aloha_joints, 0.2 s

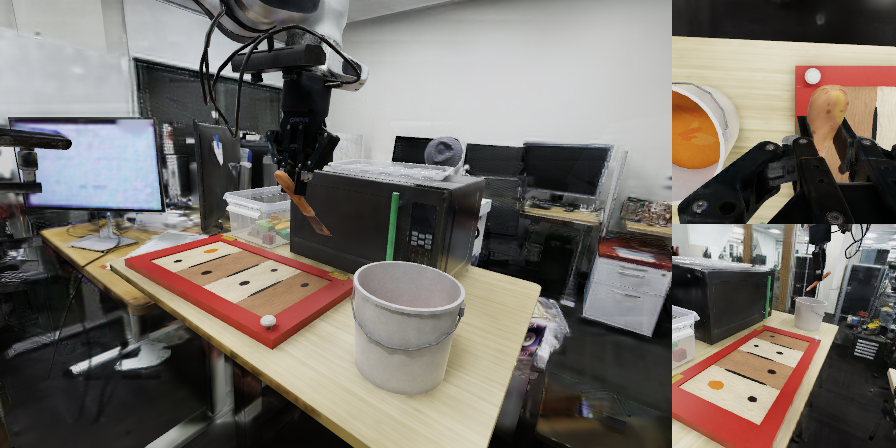R joints -22 1 -1 -111 -4 102 -19, 467 -218 266, -21 -2 -98, 3 100 -2, 23. Camera 74 -554 354, 81 52 -27, 55 -83 5
[-0.387, 0.019, -0.016, -1.935, -0.070, 1.783, -0.332, 0.26]

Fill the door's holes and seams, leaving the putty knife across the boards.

[-0.453, 0.193, -0.072, -1.656, -0.088, 1.630, -0.498, 0.00]
